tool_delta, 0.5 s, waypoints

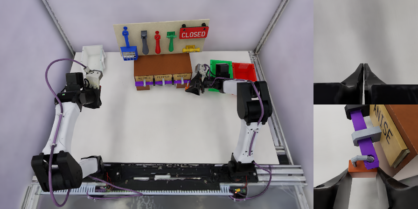R 143 892 603, -94 27 21, 22 0 98, 38. L -287 793 457, 19 80 57, 97 -6 -25, 0. Camera 957, -2 87 49, 100 3 0

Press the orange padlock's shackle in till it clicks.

R500500500500500500485 L539494482503517505500
